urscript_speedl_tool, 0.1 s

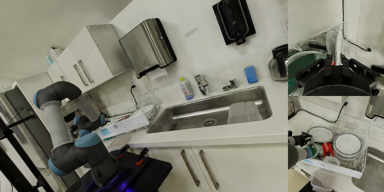R -527 294 1325, 62 52 59, 36 -86 37, 30. Camera 572, -9 18 98, 89 45 0

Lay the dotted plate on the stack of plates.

speedl(in_tool([0.000, 0.001, 0.011, 0.00, 0.00, 0.00]), a=5)
rq_move(165)
